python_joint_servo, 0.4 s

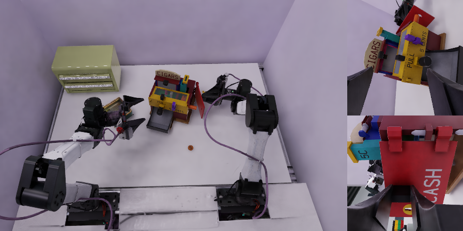R joints -7 134 70 61 -82 87, 444 -182 119, 24 97 -1, 0 -1 -100, 28. L joints -12 77 36 27 66 73, 313 97 213, 19 -98 -10, -51 -1 -86, 86. Camera -156 -6 958, 51 -3 -86, -4 -100 1
right.servo_j([-0.117, 2.333, 1.221, 1.057, -1.436, 1.516])
right.gripper.move(0.028)
left.servo_j([-0.211, 1.335, 0.624, 0.464, 1.149, 1.273])
left.gripper.move(0.086)

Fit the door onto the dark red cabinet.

right.servo_j([-0.117, 2.396, 1.222, 1.186, -1.435, 1.581])
right.gripper.move(0.000)
left.gripper.move(0.087)
